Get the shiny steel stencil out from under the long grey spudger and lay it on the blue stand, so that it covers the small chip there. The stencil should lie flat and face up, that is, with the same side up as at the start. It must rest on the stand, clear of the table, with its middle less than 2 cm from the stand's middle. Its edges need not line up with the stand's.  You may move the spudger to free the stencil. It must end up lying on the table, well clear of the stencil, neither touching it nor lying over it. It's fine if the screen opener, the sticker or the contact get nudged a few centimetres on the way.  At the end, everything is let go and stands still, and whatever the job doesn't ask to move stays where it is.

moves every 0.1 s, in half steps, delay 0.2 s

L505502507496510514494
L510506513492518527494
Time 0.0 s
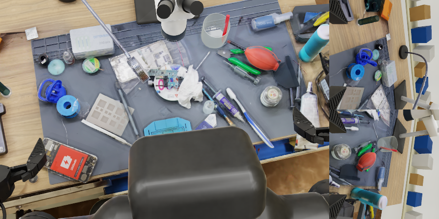C574 R583727322468558575591497542108e597679187 L417732300514557581599496486108e439689170

L518506516492524531489e415464505
L520506517492524529491e408462512
L522510515490526529489
L522510515490526529492
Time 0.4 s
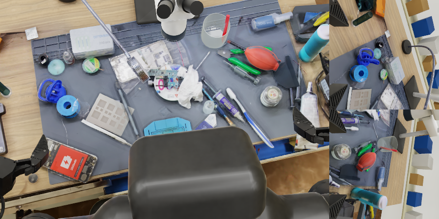C574 R583727322468558575591497542108e597679187 L419733303512563577596513474100e427686172

L522508517490526529489
L522508517490526527492
L524506519490528527489
L524506519490530527492
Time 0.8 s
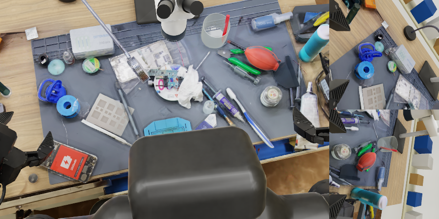C574 R583727322468558575591497542108e597679187 L422735307511571570584530455088e409681179

L526506519493530525489
L526508517491530525492
L528510516491530525489e425464595
L530508518491530525492
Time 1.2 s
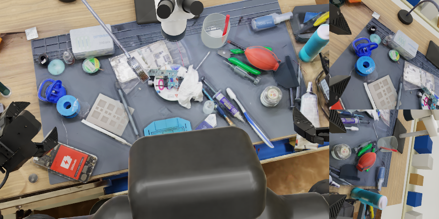C574 R583727322468558575591497542108e597679187 L426737310511577563568541439078e394677190

L530512514489532523489
L530510514491532523492
L529514510491532523489
L533512510489532521492
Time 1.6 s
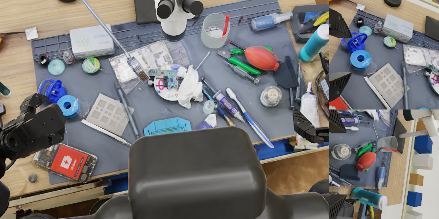C574 R583727322468558575591497542108e597679187 L433739314510584554542546422065e380668214

L531514508489532521489
L531510512491534521492
L534514504489534519489
L535514509491534519492
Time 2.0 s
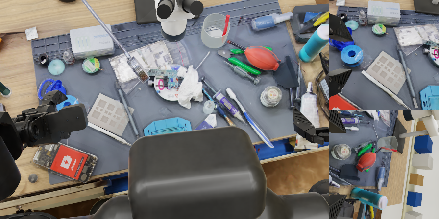C574 R583727322468558575591497542108e597679187 L439741315508588547518545412054e375659235

L538516501489534519489
L542516501490534517492
L543516497488536515489
L543516497488536515492
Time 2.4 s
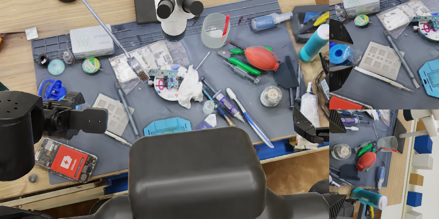C574 R583727322468558575591497542108e597679187 L447744316506592538490538408043e378648258

L539518497488534515489
L543518495488536513492
L543516495488536513491
L539516493488536513494
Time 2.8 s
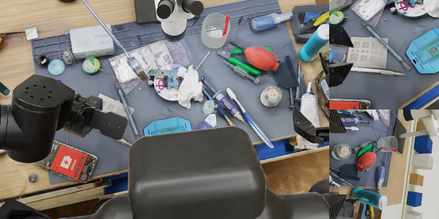C574 R583727322468558575591497542108e597679187 L456748315505596528462528412031e387641275

L541516495489536511500
L539518493487536508500
L539518493487536508500
L535516494489534507500
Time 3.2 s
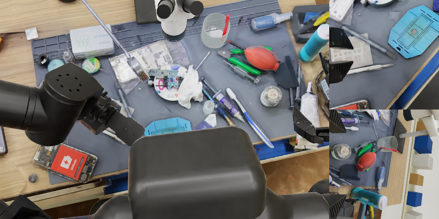C574 R583727322468558575591497542108e597679187 L466751313503599517435515425022e400636289

L523508497494520503500
L518508498494518503500
L523508495492522503500
L522508499494520503500
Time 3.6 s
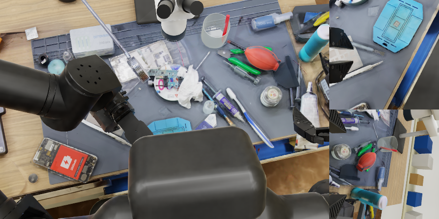C574 R583727322468558575591497542108e597679187 L472754312502600509421507440022e408635295

L514506500496514503500
L510506499496512501500
L510504499496512501500
L510504499496512501500
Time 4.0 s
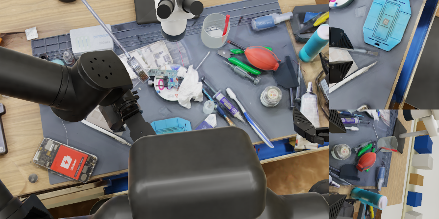C574 R583727322468558575591497542108e597679187 L476755311501600505414503449022e413635298

L512504500498512500500
L510504497498510502500
L508504497496510501500
L508504499496508499500
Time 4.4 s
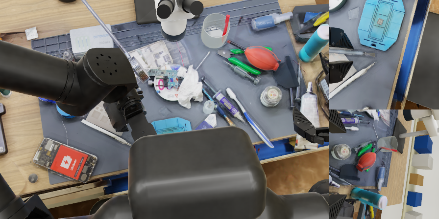C574 R583727322468558575591497542108e597679187 L478756311501600502410502457022e415635300

L504502501
hold
hold
hold
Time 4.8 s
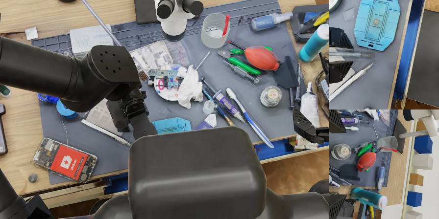C574 R583727322468558575591497542108e597679187 L479756310501600500408500461022e417636301

L500504500
L500508500
L500512500
L500512500
L498510500500502502500
L498510502
